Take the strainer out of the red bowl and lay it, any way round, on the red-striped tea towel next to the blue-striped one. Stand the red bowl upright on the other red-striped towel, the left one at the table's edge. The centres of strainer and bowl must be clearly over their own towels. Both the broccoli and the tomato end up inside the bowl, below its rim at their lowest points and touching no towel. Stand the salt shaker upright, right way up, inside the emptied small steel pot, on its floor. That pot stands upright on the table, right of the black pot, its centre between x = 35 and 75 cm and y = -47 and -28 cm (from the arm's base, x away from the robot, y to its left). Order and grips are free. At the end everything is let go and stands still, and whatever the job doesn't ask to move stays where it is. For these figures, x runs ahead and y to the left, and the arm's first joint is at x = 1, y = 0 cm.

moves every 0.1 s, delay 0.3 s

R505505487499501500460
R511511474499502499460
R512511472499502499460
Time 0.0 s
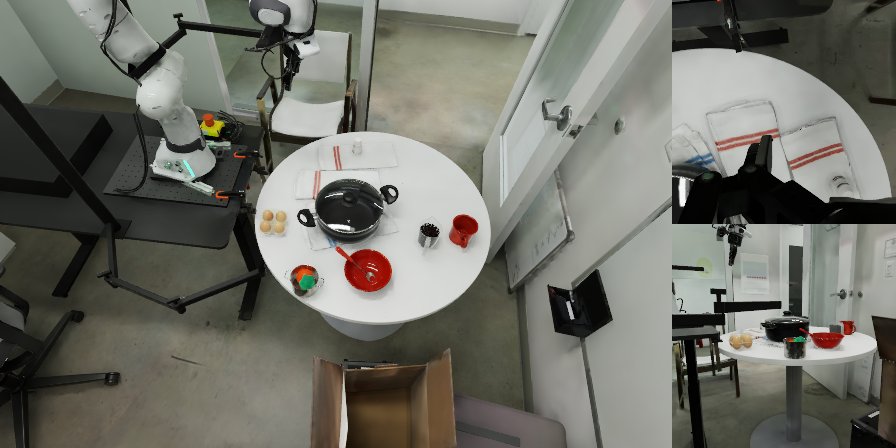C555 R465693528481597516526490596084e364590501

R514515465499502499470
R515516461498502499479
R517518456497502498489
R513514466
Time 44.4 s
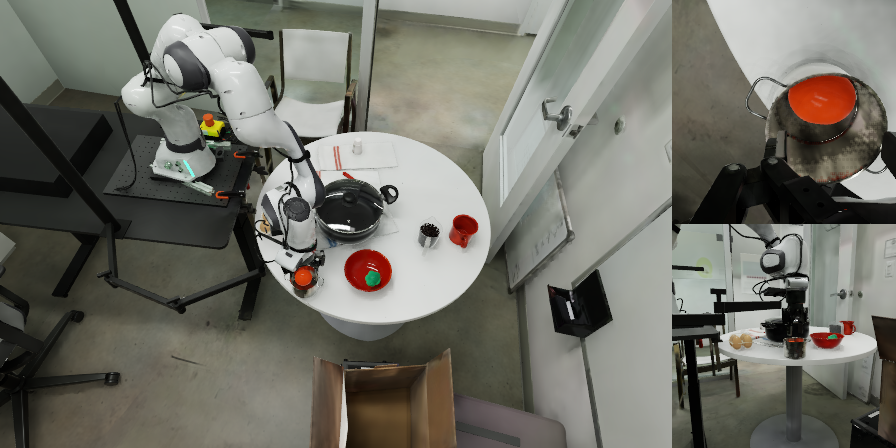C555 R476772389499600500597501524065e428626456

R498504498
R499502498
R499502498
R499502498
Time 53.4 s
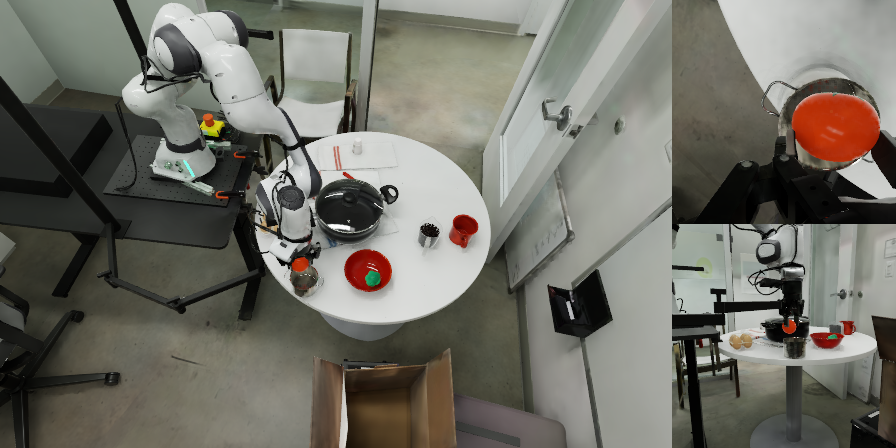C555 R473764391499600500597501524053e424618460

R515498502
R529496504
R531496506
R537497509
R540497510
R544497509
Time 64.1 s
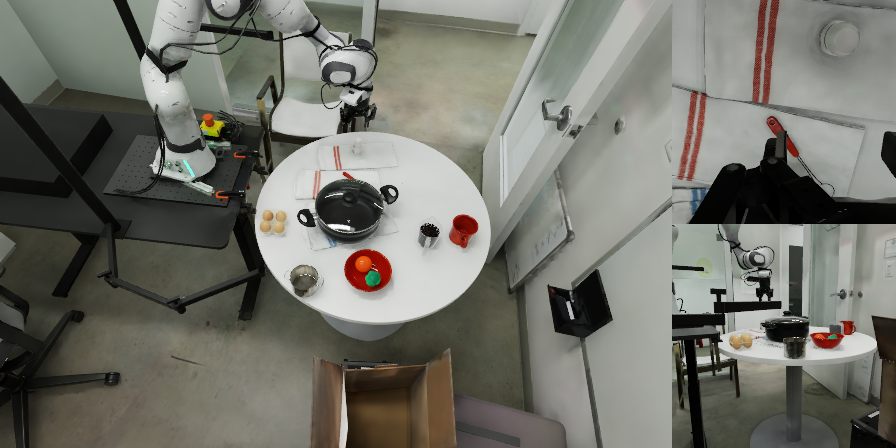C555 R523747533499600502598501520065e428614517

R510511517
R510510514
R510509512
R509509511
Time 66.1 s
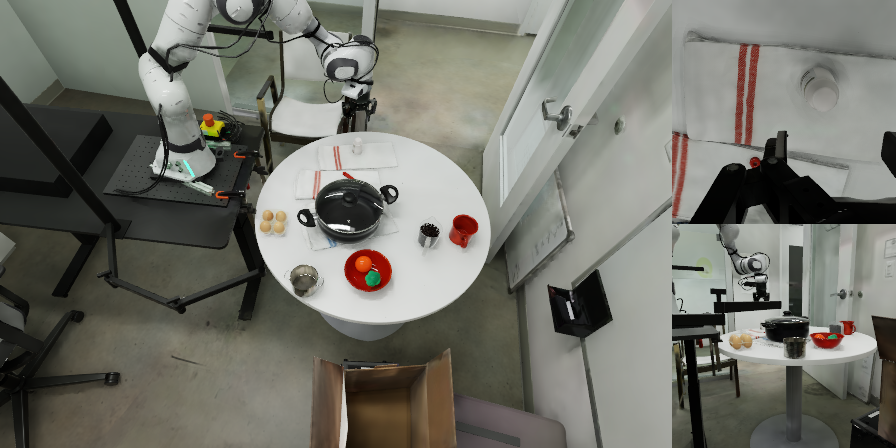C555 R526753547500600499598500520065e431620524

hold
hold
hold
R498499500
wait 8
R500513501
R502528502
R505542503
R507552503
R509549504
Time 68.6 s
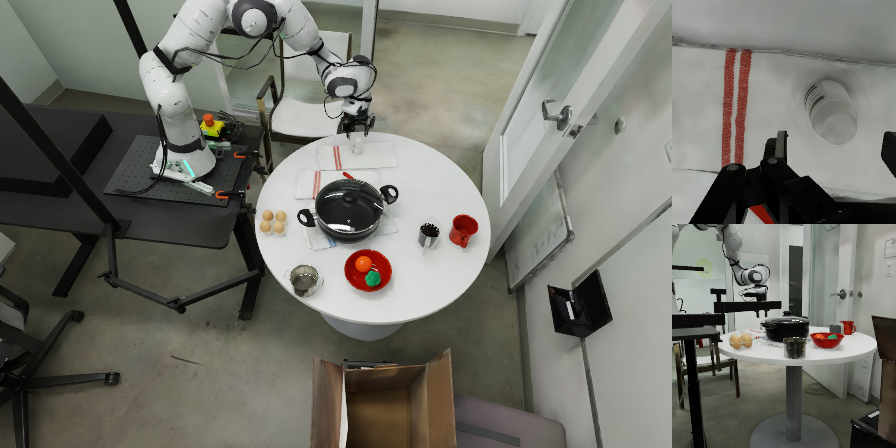C555 R525771547500600499598501521065e438631526

R506517503
R505517503
R504517503
R504518503
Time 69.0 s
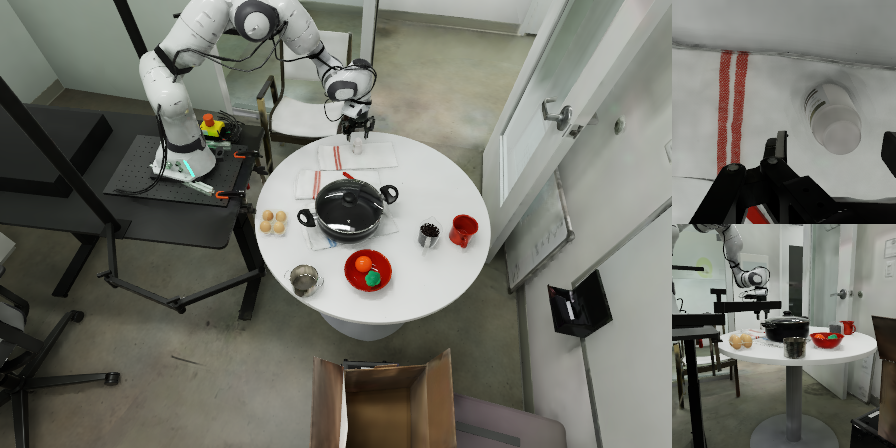C555 R526775547500600499598500521065e439634526

R504516503
R505513503
R506510503
R506509504
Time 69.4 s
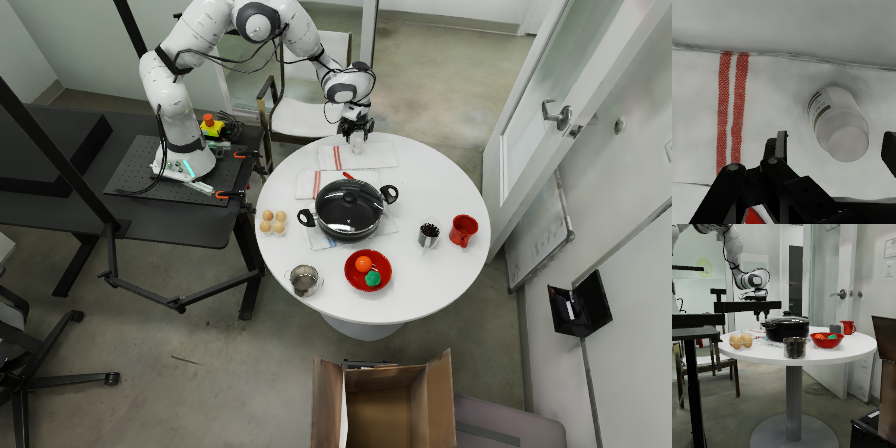C555 R525777547500600498598500521065e440635527

R506508504
R506508503
R504506502
R503504501
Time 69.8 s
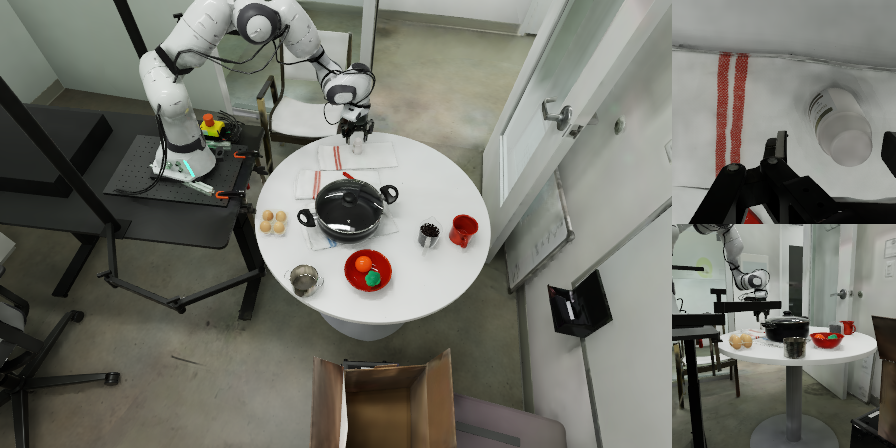C555 R525779547500600499598500520065e440636527

R502501500
hold
R500498499
R499498499
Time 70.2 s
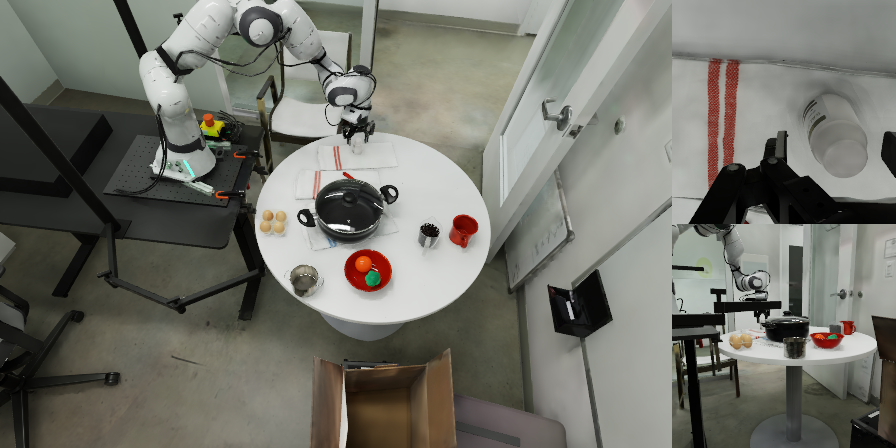C555 R526781548500600500598500519065e441638527

R498498499
R498499498
R498499499
R498499499
R498499499
R498499499
R498499499
R498499499
R498499499
R498499499
R498499499
R498499499
R498499499
R498499500
R498498500
R499498500500501500460
R499498500500501500460
R499498500500501500460
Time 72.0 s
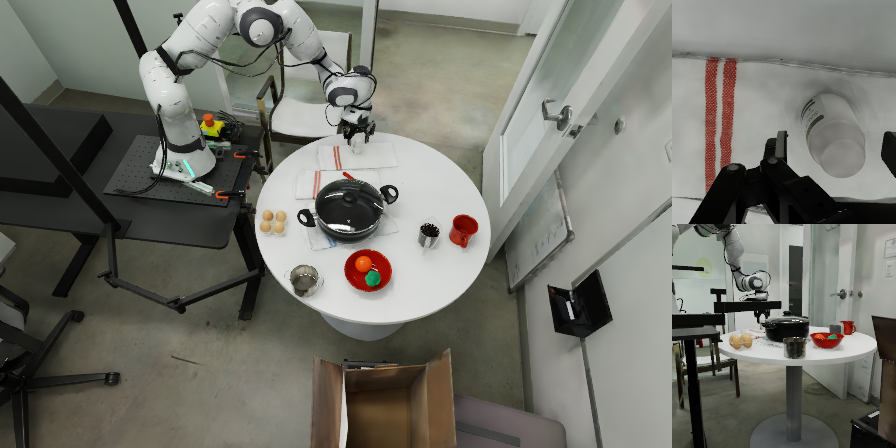C555 R527781548500600500598500520065e441638527

R499499500500501500460
R500500500500501500460
R500500500500500500463
R500500500500500500463
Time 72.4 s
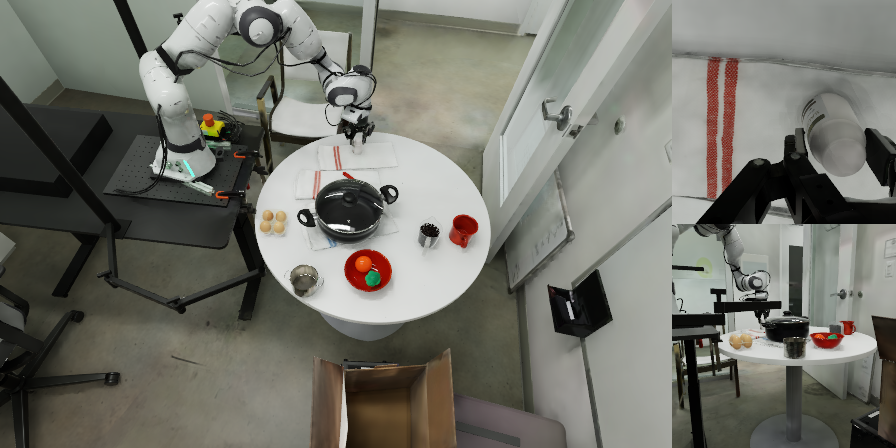C555 R526780548500600500598500520040e441638527

R500500500500500500463
hold
hold
hold
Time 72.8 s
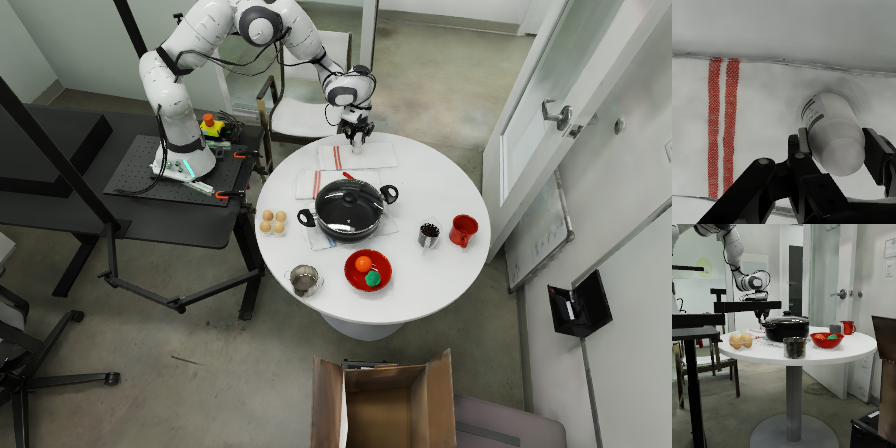C555 R526780548500600500598500520037e441638527

hold
R501488500
R501476500
R500460500
R498447500
R496445499
R495447498
R494465497
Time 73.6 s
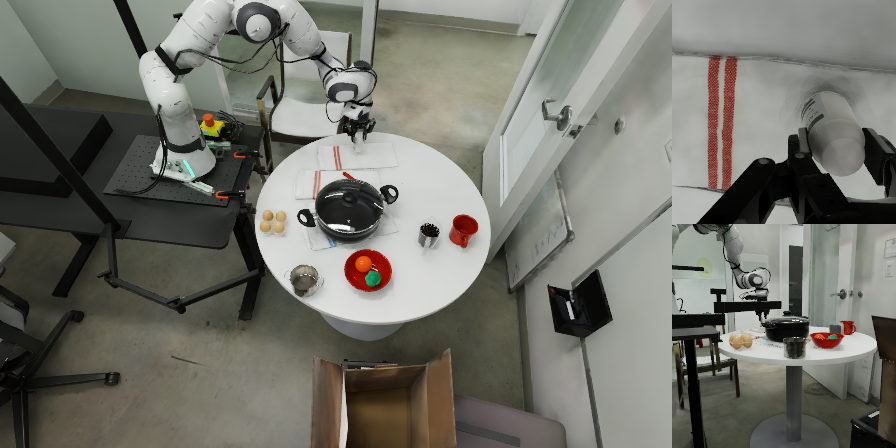C555 R528774548501600500598499520037e439634527

R494483496
R495496496
R496503496
R498504497
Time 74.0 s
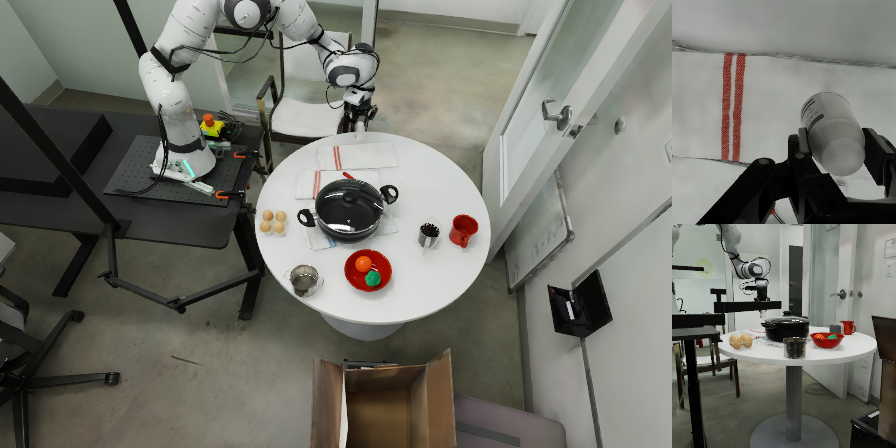C555 R528759549501600501598499519037e435625525

R500502497
R502501498
R502501498
R502501499
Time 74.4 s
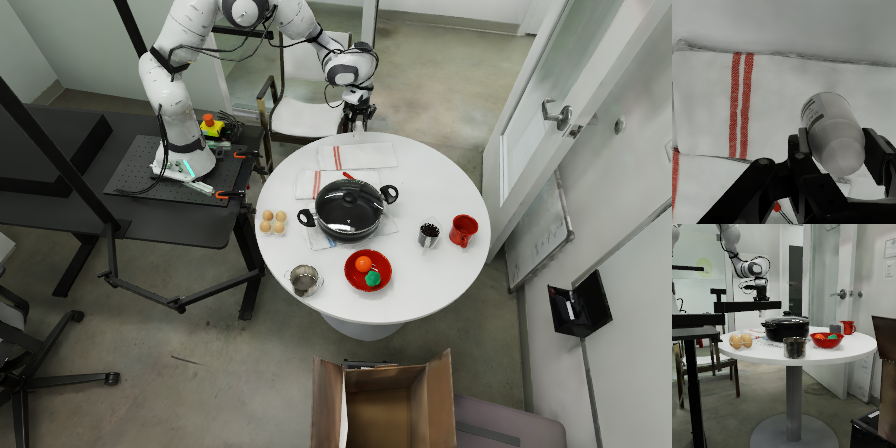C555 R526759549500600501598500519037e434624525

hold
hold
hold
hold
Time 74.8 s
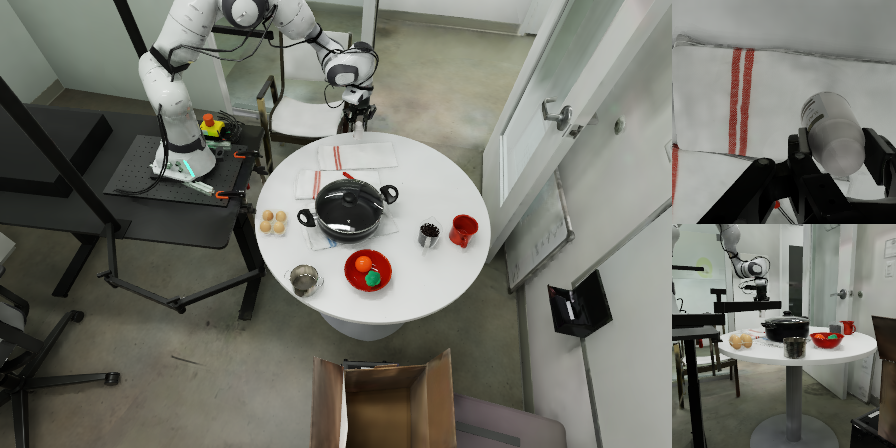C555 R526759548500600500598500520037e434624525

hold
R502501501
R502501501
R502501501
R502501501
R502501501
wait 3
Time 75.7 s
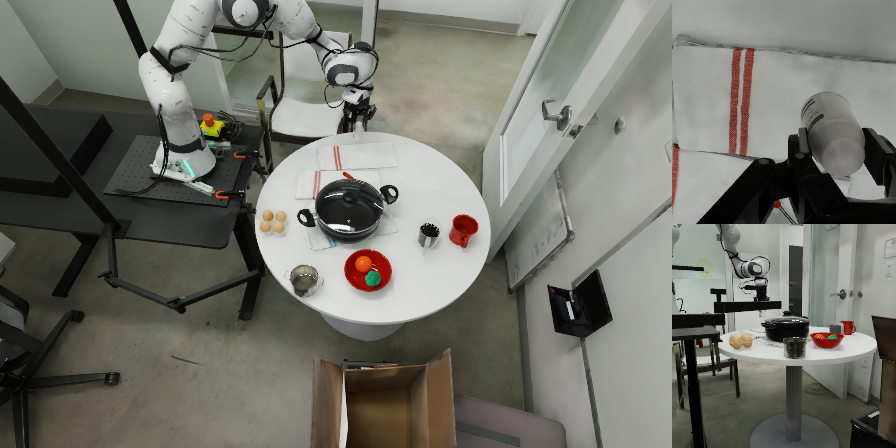C555 R526759548500600500598500520037e434624525

hold
hold
hold
R496493487500501501490
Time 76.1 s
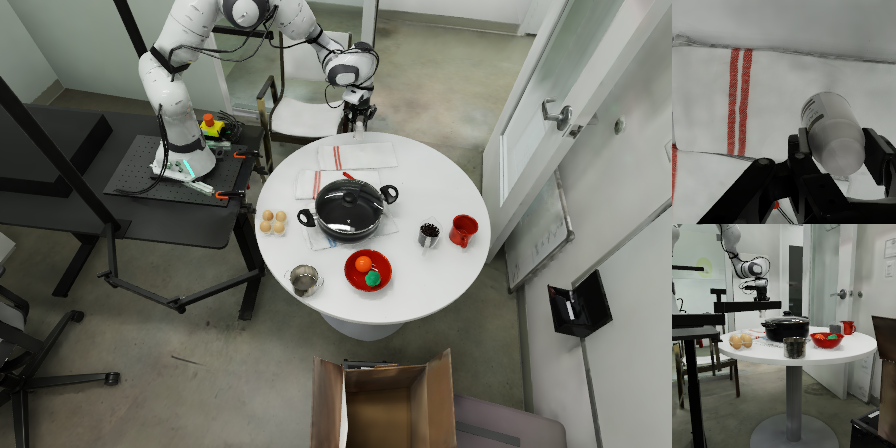C555 R527759548500600500598500520037e434624525

R491487474500502501490
R491486473
R486480467501502500490
R480476463
R476472458501501501490
R477476468
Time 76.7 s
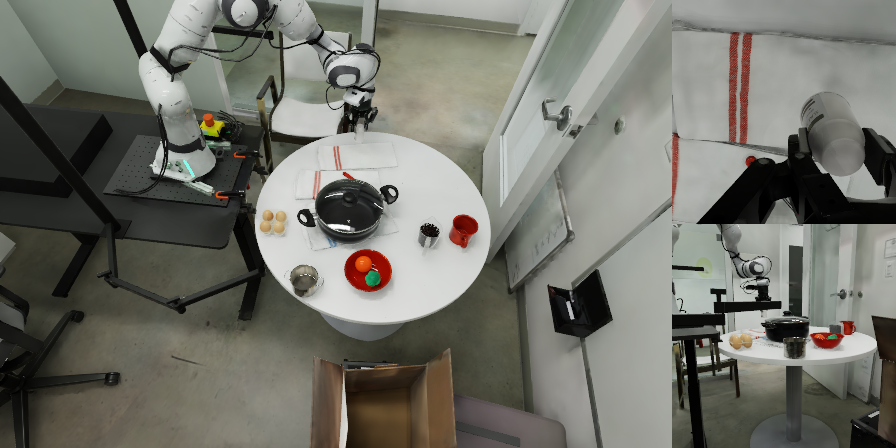C555 R527758543500600498599500517037e434623524

R476476467
R475476466502499500490
R473475461502500500490
R476479469
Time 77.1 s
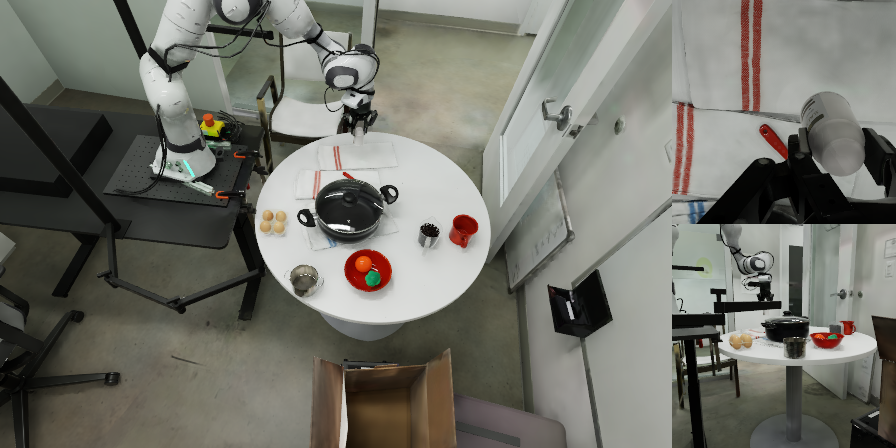C555 R525754533500600498599501514037e431619520

R476478467
R476478465502499500490
R475477460
R478481469
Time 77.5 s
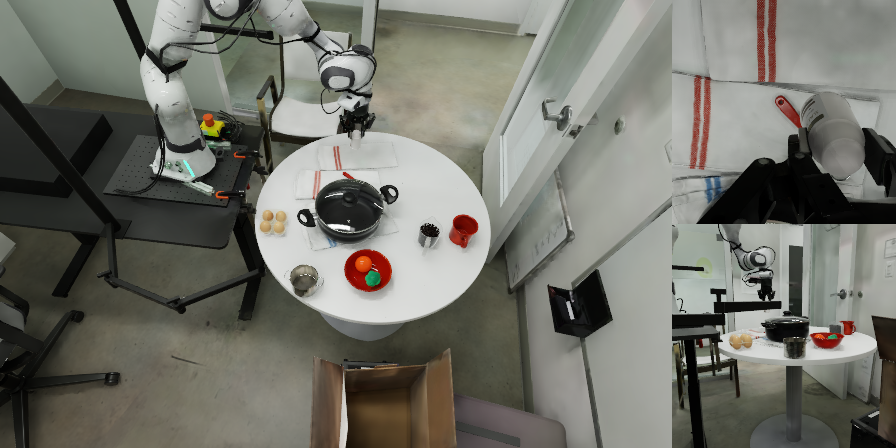C555 R522749524499600498599501511037e428613516

R476480468501499500490
R475480466
R473480462501500500490
R476483470
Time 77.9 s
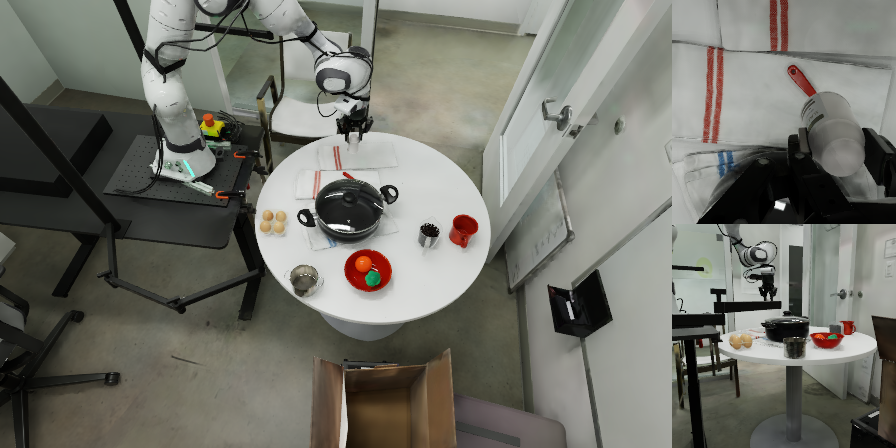C555 R519744512499600498600501509037e424609511

R476483468
R475484466502499500490
R474483461
R477486470
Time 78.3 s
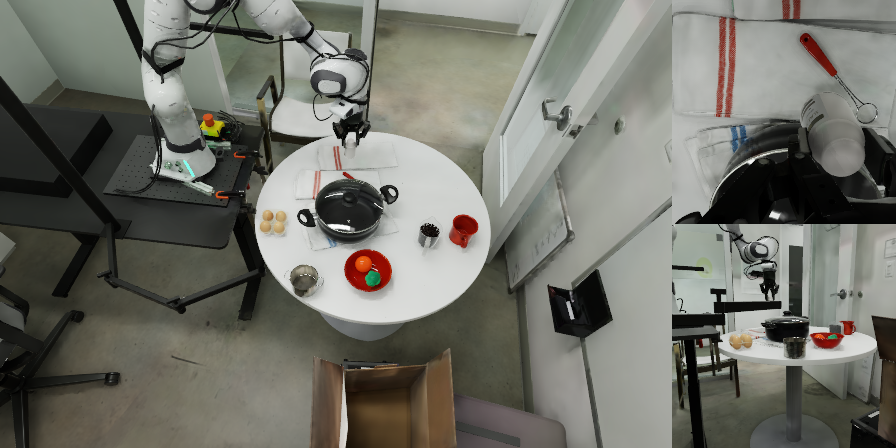C555 R515740502499600497600502507037e420605507

R477487469502499500490
R476488467
R475488462502500500490
R478489471
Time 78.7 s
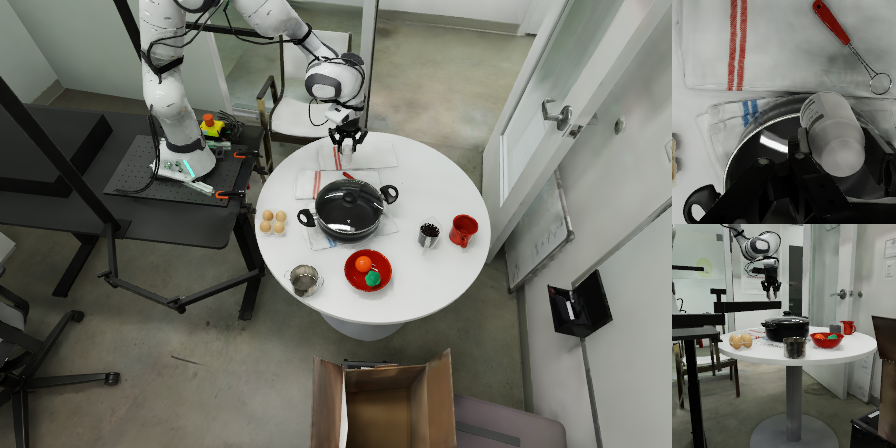C555 R511737491498600497600502505037e417602503

R477490470
R477491468501499500490
R475492463
R479493472502499499490
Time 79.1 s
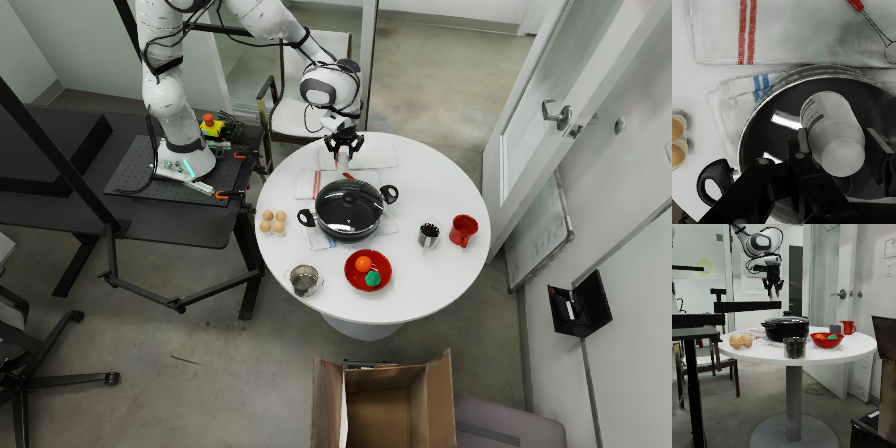C555 R508735480497600497600503502037e415601500

R478494470502499499490
R478495469502499499490
R477497464502500499490
R480497473
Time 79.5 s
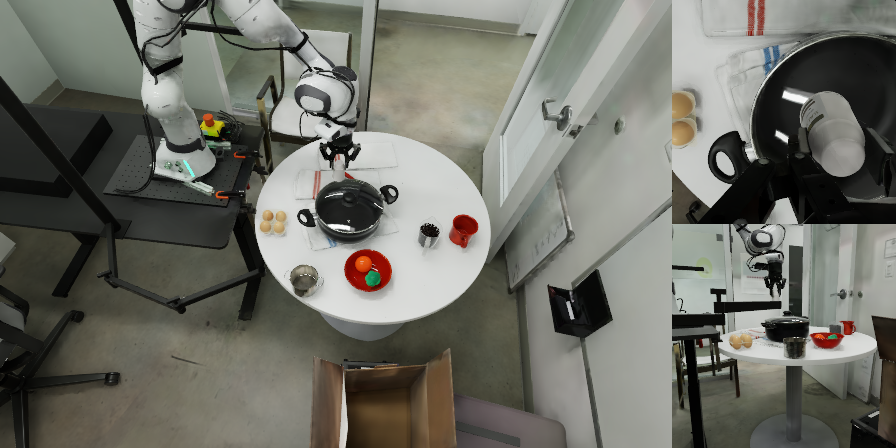C555 R504734469497600497600503500037e413600497

R481498471
R481500470502499498490
R480501465502499498490
R483501474
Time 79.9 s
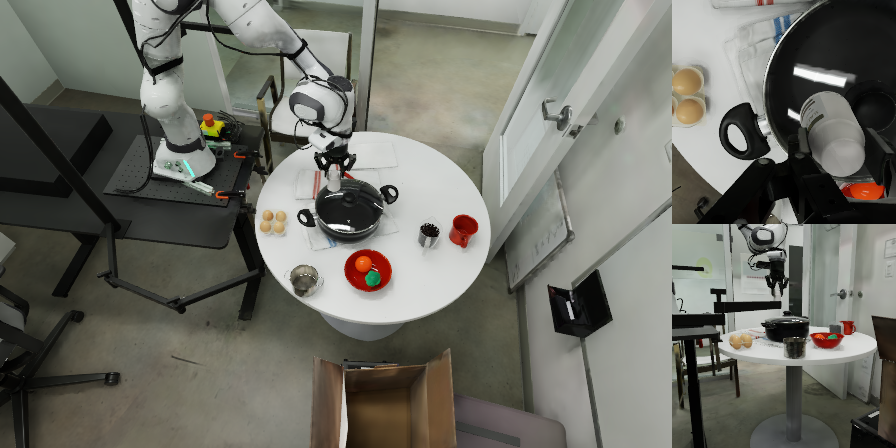C555 R500734457496600497600504497037e413599494

R484504472502500498490
R485506470
R484509464501500498490
R488509473502500497490
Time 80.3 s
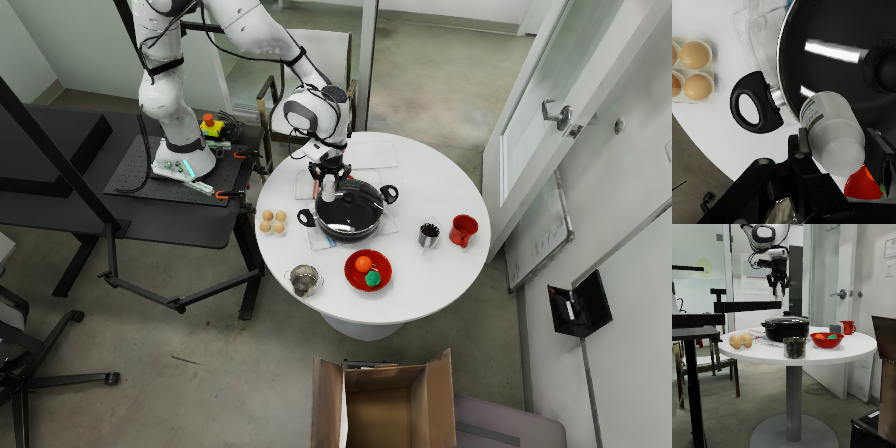C555 R495734447495600497600505495037e412599491

R490510470501500497490
R491512468501500497490
R490513462501500497490
R494511470501500497490
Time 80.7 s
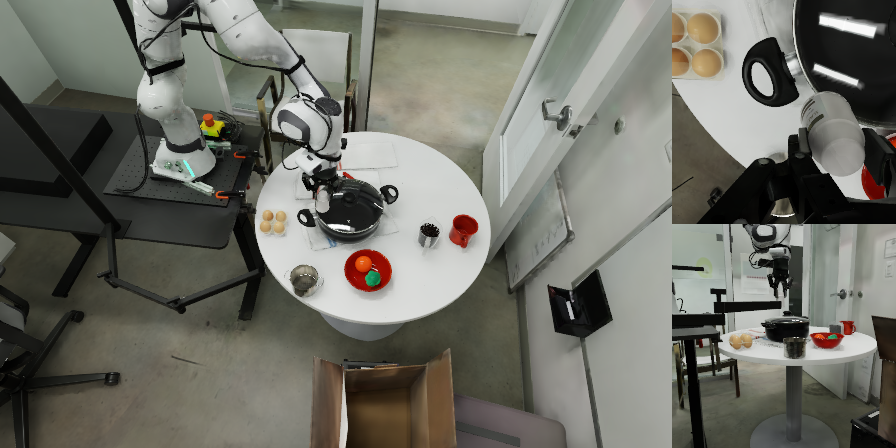C555 R491736438494600497600506494037e413600489

R494512468501500497490
R495514466501500497490
R494516461501500497490
R496513468501500497490
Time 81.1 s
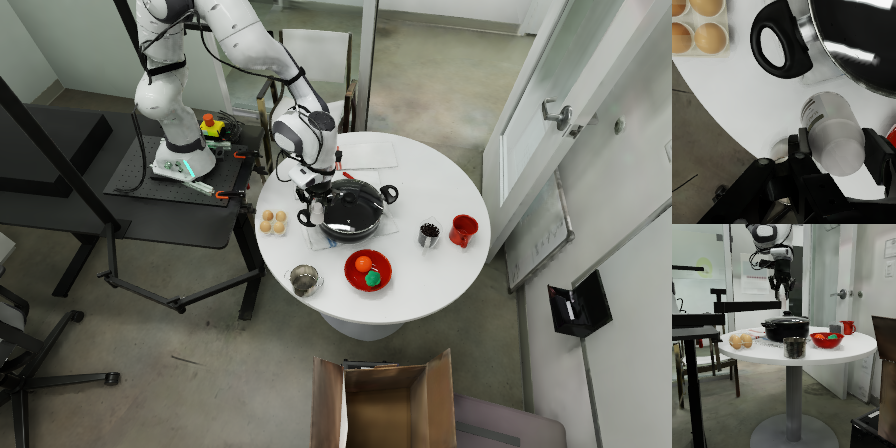C555 R486739427493600497599506491037e415602485

R495515466500500497490
R495516465500500497490
R494518461500500496490
R497515469501500496490
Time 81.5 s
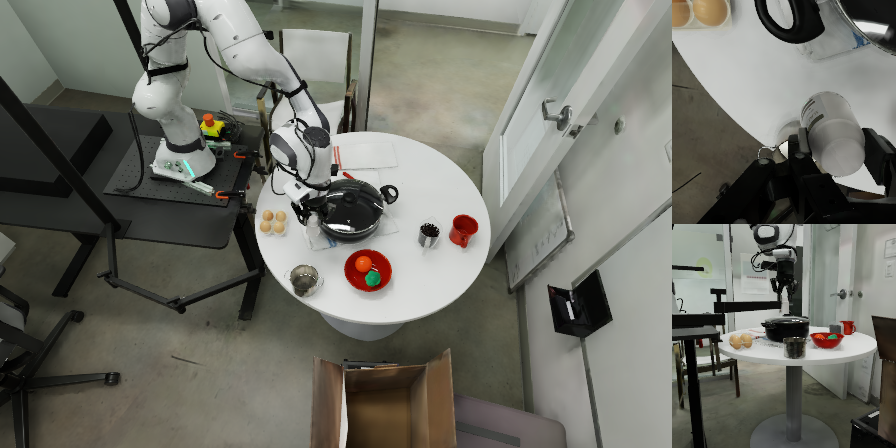C555 R483742418493600497599507489037e418604482

R496516467501500497490
R497516468501500497490
R497517468500500497490
R498516471501500497490
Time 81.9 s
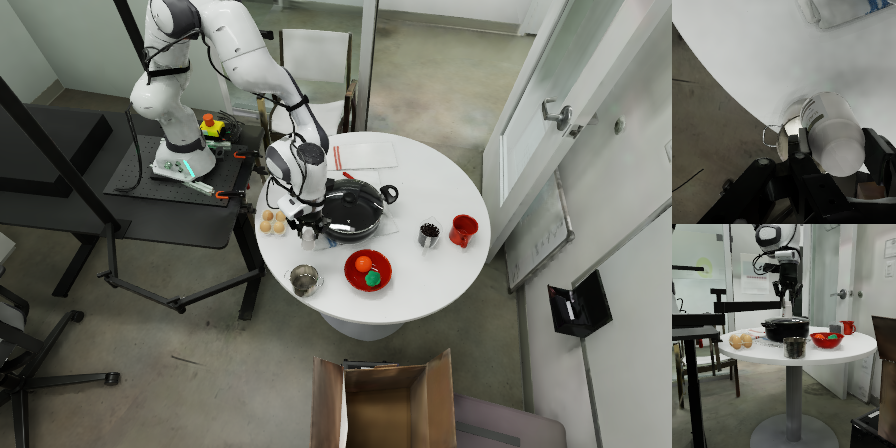C555 R479746408493600497599507487037e421608478

R499515475501500496490
R501513479501499496490
R502511483501499496490
R503509486501499496490
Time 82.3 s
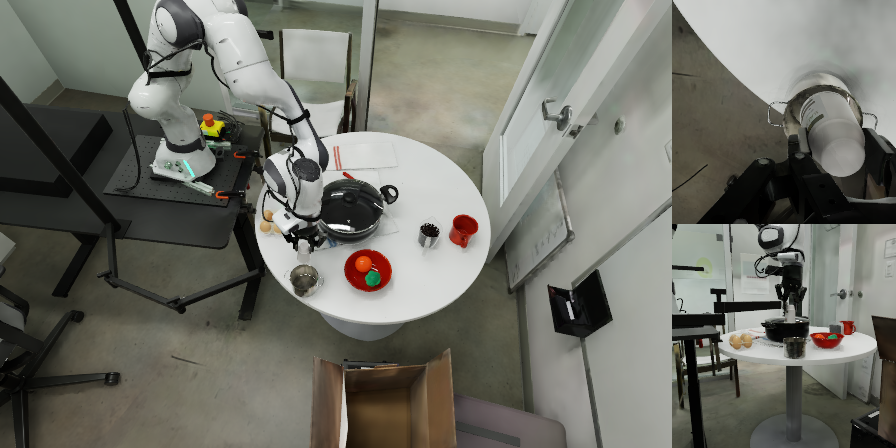C555 R476749398492600497599507485037e424611474

R504507489501499496490
R503507490501499496490
R503506491501499496490
R502506492501499496490
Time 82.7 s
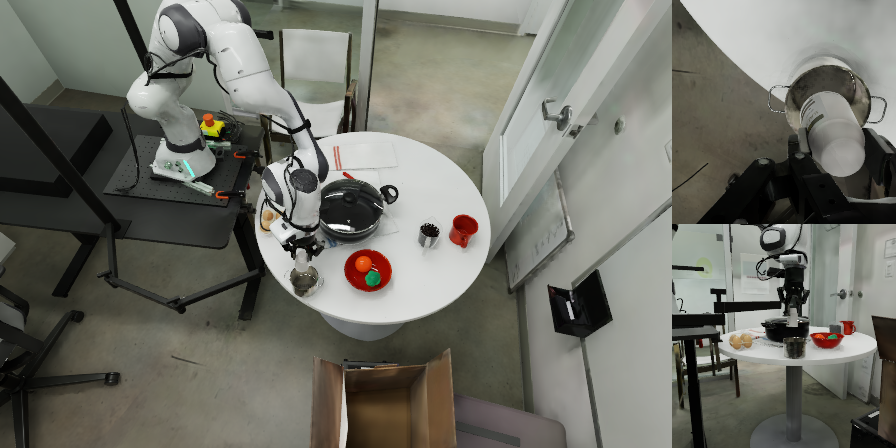C555 R475752392492600497598507484037e426615470

R503506493501499496490
R503505495501499496490
R504504497501498496490
R504503499501498496490
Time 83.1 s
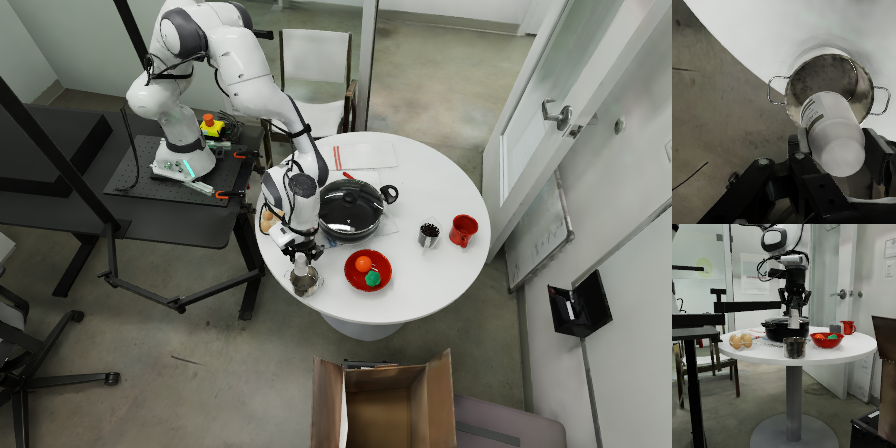C555 R474753389492600497598507483037e427616469

R505503500501498496490
R505503500501498496490
R504503500501499496490
R503502499500499497490
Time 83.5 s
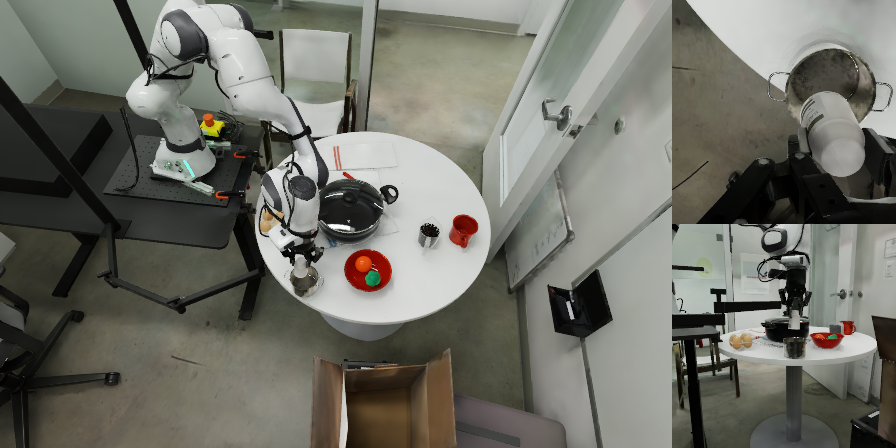C555 R474754388492600497598507483037e427617468

R501501499
hold
hold
hold
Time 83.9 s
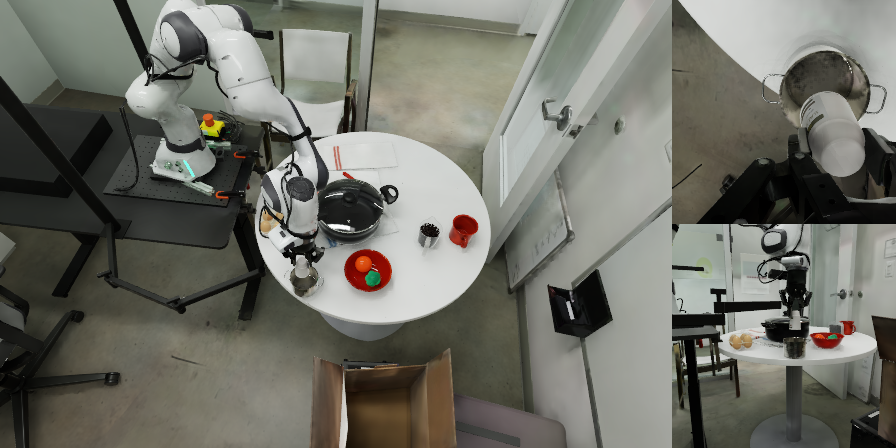C555 R475755388494600497599505484037e427617467

hold
R498500501
R498500501
R498500501
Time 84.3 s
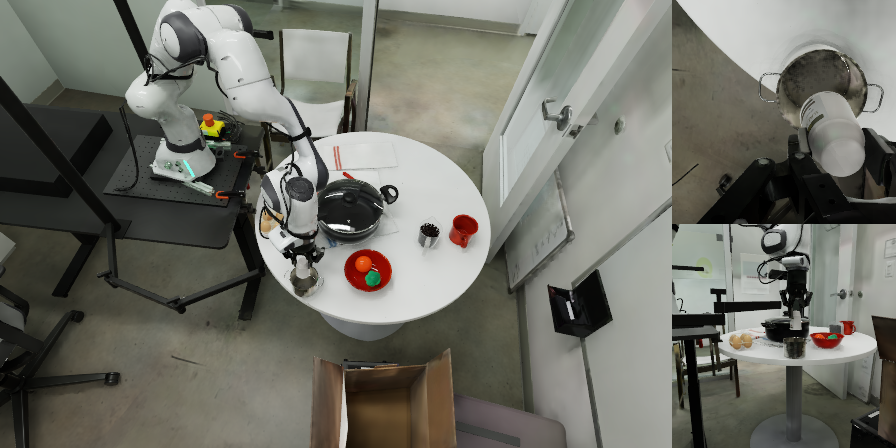C555 R475755388495600497599504485037e427617467

R498500501
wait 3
R501512500
R502524500
R503536500
R502543499
R502544497
R504539494
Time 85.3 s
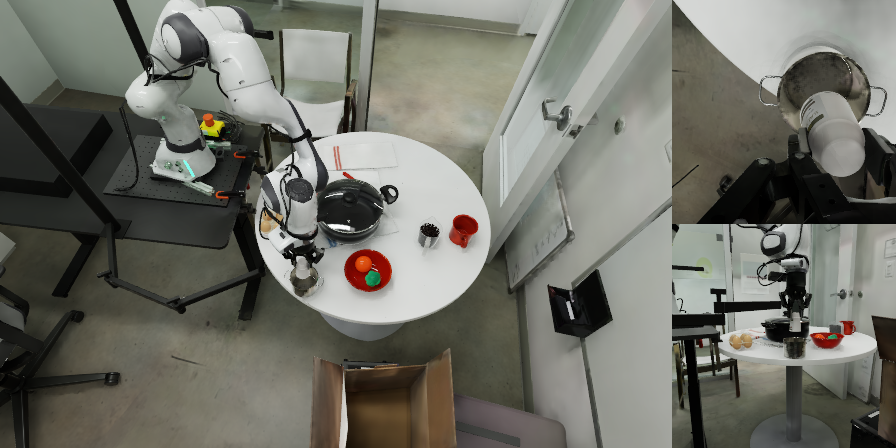C555 R475758388495600497599504484037e428618466

R506530493
R507524493
R508520494
R507518495
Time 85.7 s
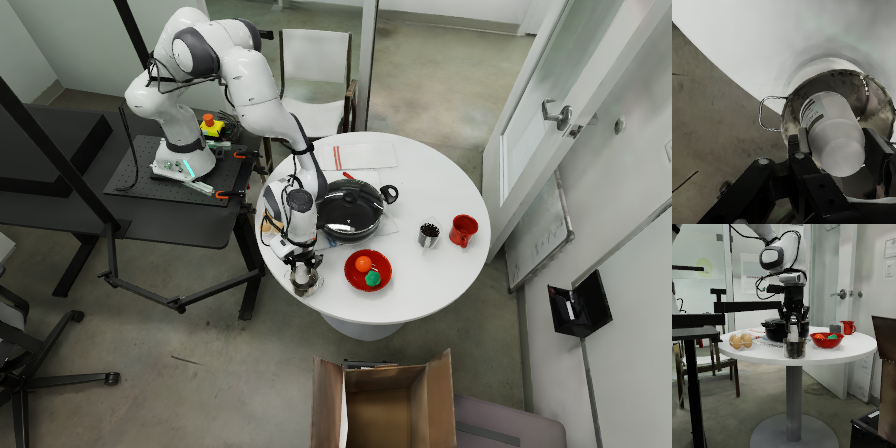C555 R473769390494600497599505484037e431624464

R507514495
R506513496
R506512496
R505512496
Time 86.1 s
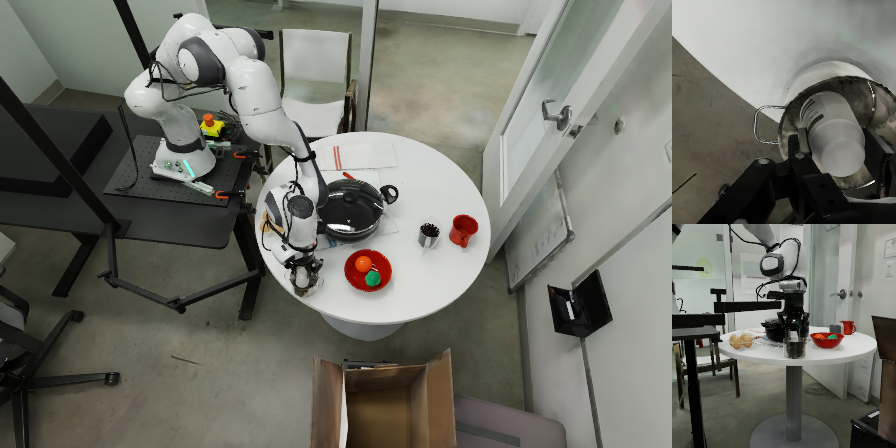C555 R474775390494600497599505484037e433628462

R505513497
R505512497
R505509496
R506506496
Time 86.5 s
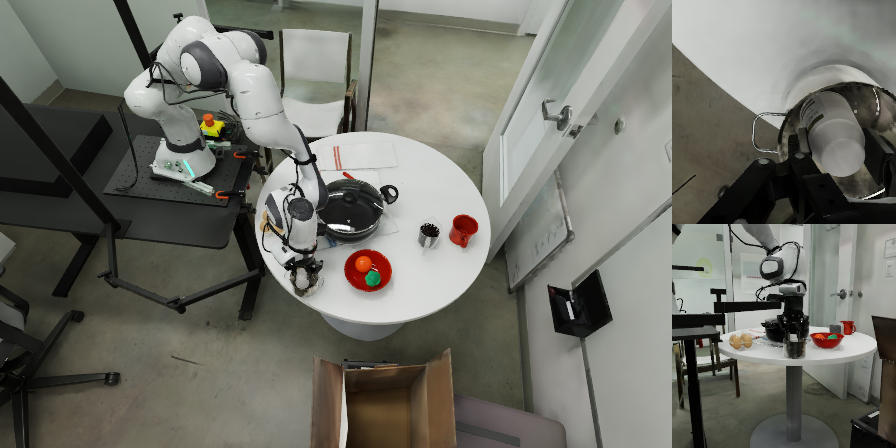C555 R473778390494600497599505484037e434630461

R506504495
R506503495
R506503496
R505503497
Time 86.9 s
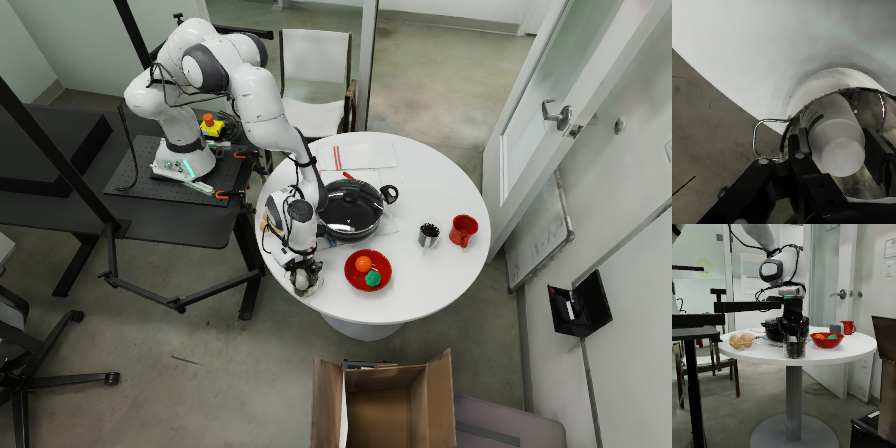C555 R473779390494600497599505484037e435631461

R503503498
R502502499
hold
hold
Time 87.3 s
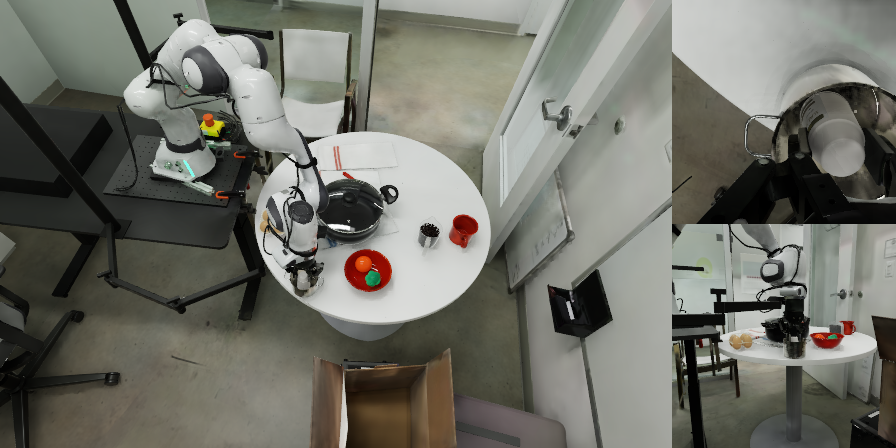C555 R474780389495600496599504484037e435632460

R499499502
R498499502
R498499502
R498499502
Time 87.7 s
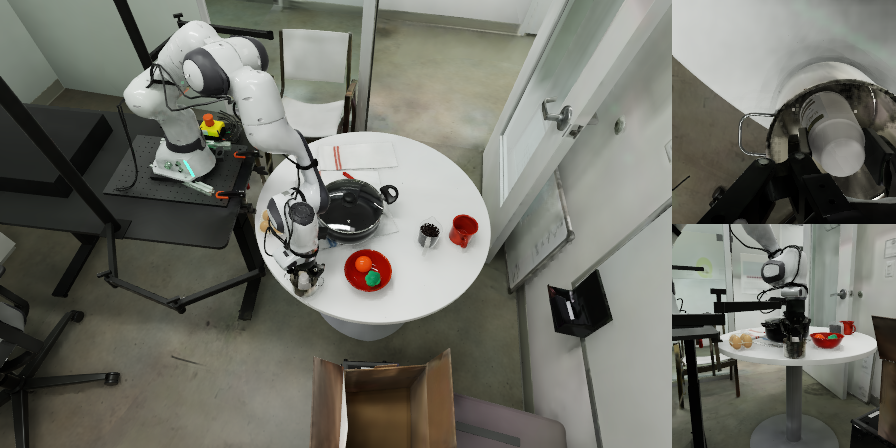C555 R475780388496600496599504485037e435632460

R498499502
R498499502
R498499502
R499499502
R499499502
R499499501
R499499501
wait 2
R499499501500500500514
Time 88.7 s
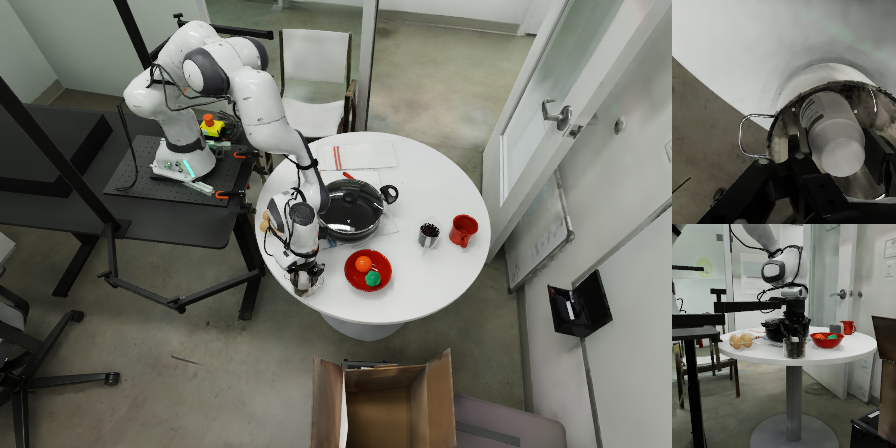C555 R475780389495600497599504485037e435632459

R499499501500500500514
R499499500500500500514
R499499500500500500508
hold
hold
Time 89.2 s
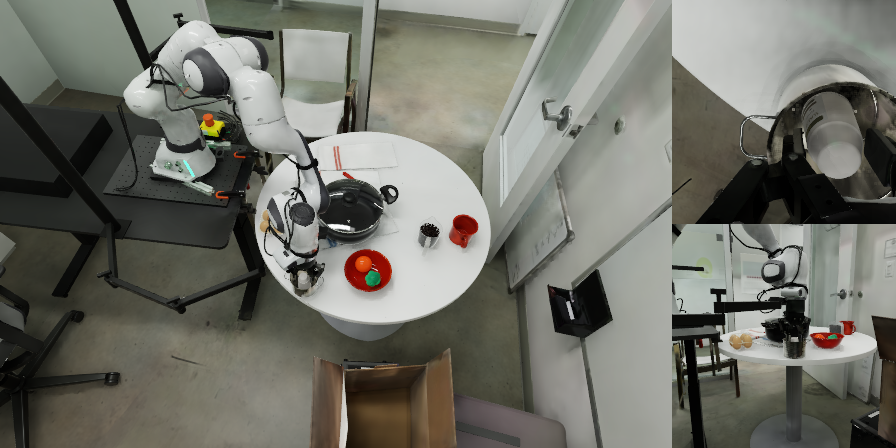C555 R475780389495600498599505485048e435632460

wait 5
R498490501
R497482504
R498474504
R499469504
R503463505500499499500
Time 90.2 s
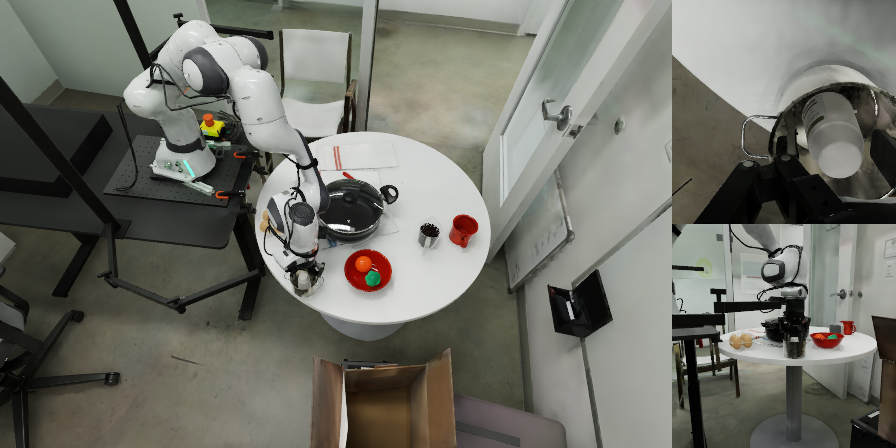C555 R474780389495600498599504484052e434631460

R506460506500498497500
R512450508500497495500
R516441509500496493500
R523435511500495489500
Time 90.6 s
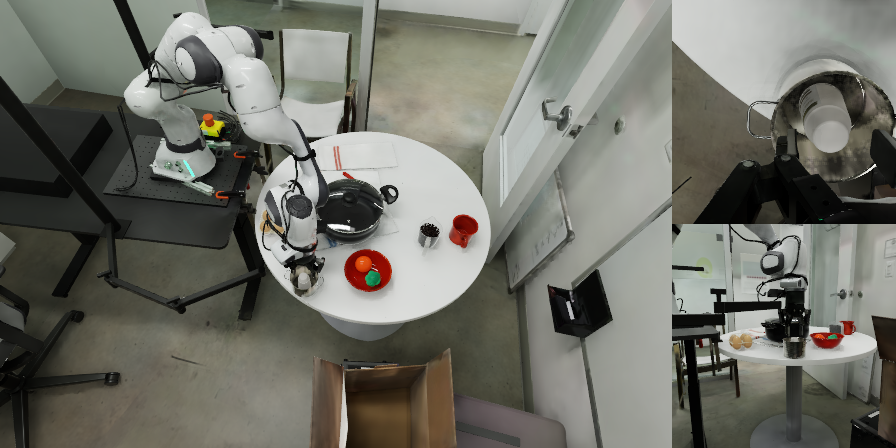C555 R475771389497600498599502484052e431626462

R528433512500494486500
R534455515501493483500
R539477517501493480500
R535507513500494482500
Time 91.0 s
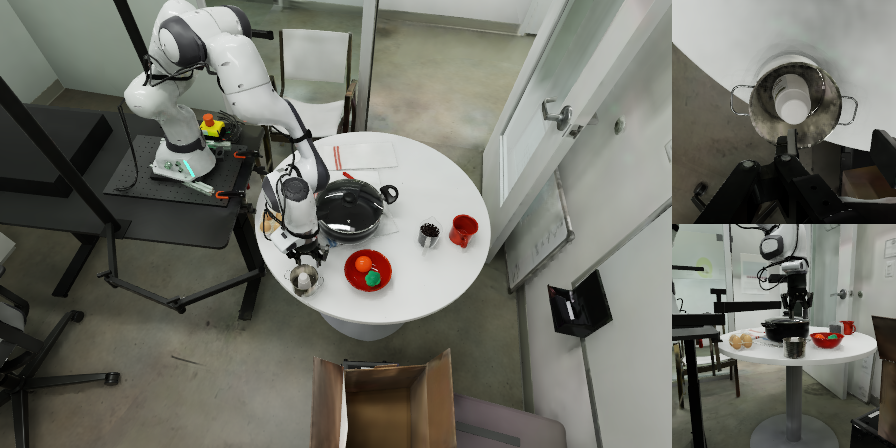C555 R482755390506600497599493488052e425616465

R529527507499496486500
R523537503498497490500
R520537499498498493500
R519533496498499495500
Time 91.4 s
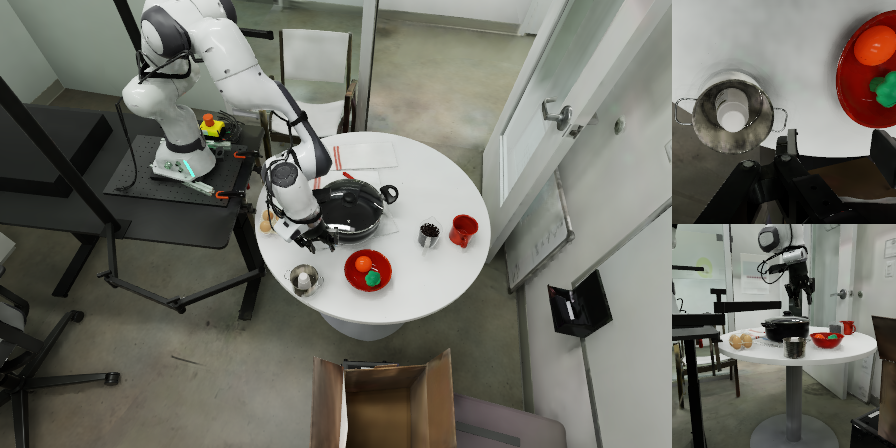C555 R493746395526597500596474495052e419611465

R520527494499500496500
R520522492499500496500
R519520491499501496500
R517518490498501496500
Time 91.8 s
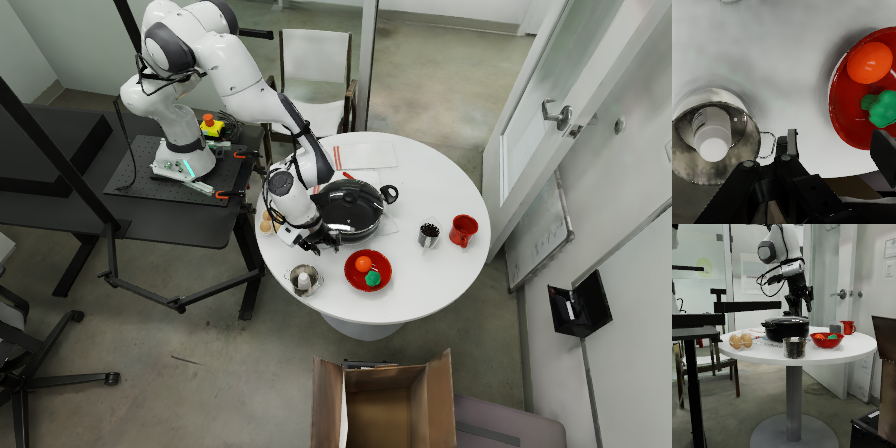C555 R496754398532595501595468498052e420615460

R516518491498501497500
R515518491499501497500
R515517492499501497500
R514516492499501497500
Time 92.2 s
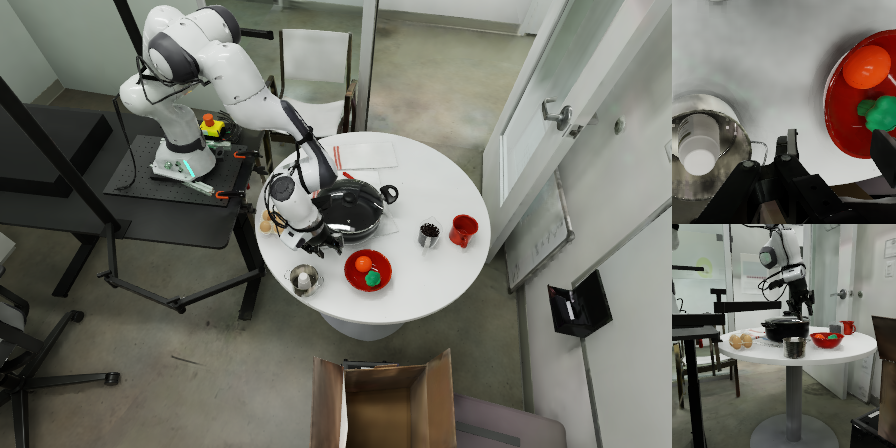C555 R498758398535594501594465499052e421618457

R512513491
R511511491
R510509491
R510508492
